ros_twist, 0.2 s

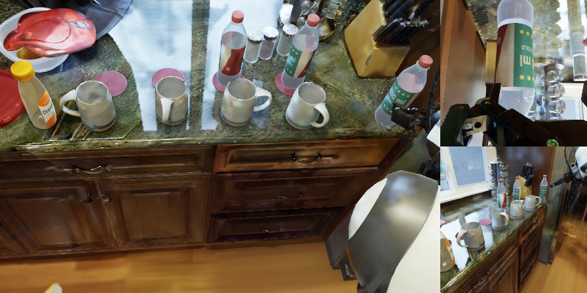R 602 -265 378, 83 16 -53, -20 98 -2, 88. Camera -27 197 1091, 54 -4 -84, 7 -99 9

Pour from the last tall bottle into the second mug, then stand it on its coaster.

twist: {linear: {x: 0.022, y: -0.035, z: -0.003}, angular: {x: 0.00, y: 0.00, z: -0.01}}
gripper: {position: 0.088}
